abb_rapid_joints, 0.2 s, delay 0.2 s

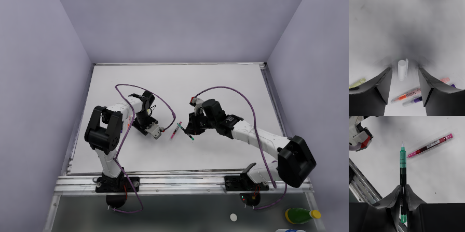R joints 40 77 47 -12 -20 21, 225 -25 124, 31 71 -64, 56 -68 -48, 9. L joints -22 105 66 -55 5 108, 301 208 17, -9 -6 -99, -77 64 3, 44. Camera -167 45 951, 49 -1 -87, -1 -100 0
T_ROB_R: MoveAbsJ [39.7,76.9,47.2,-12.3,-20.0,20.7], vmax, fine, tool0;
T_ROB_R: g_MoveTo 8.8;
T_ROB_L: MoveAbsJ [-21.8,104.5,66.3,-54.9,4.6,108.3], vmax, fine, tool0;
T_ROB_L: g_MoveTo 44.1;

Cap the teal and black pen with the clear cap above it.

T_ROB_R: g_MoveTo 0.0;
T_ROB_L: MoveAbsJ [-21.2,105.1,65.9,-53.4,4.5,108.9], vmax, fine, tool0;
T_ROB_L: g_MoveTo 44.7;
